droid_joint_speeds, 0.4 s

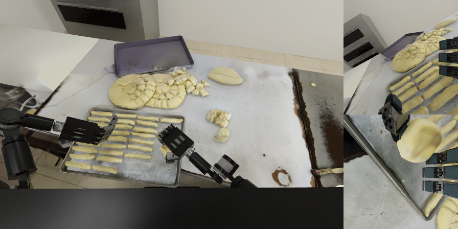R joints 99 -90 -101 -48 -29 -24 13, 375 17 91, -4 -5 -100, -100 -7 4, 62, tips -109 -56 137, -126 -132 133, -96 -146 133, -72 -165 129. L joints -77 -66 -146 98 -72 -118 -13, 475 415 230, 89 31 -32, 31 -95 -4, 114, tips -111 41 144, -161 174 130, -136 197 129, -109 215 122. Torso joints 345. Base. Camera 43 2 934, 56 0 -83, 0 -100 0

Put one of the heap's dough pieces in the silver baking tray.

[-0.01, -0.04, 0.01, 0.03, 0.00, -0.01, -0.05, 0.46, 0.000, 0.000, 0.000, 0.000, 0.000, 0.000, 0.000, 0.000, 0.000, 0.000, 0.000, 0.000, 0.00, 0.00, 0.00, 0.00, 0.00, 0.00, 0.00, 0.00, 0.000, 0.000, 0.000, 0.000, 0.000, 0.000, 0.000, 0.000, 0.000, 0.000, 0.000, 0.000, 0.000, 0.000, 0.000, 0.000]
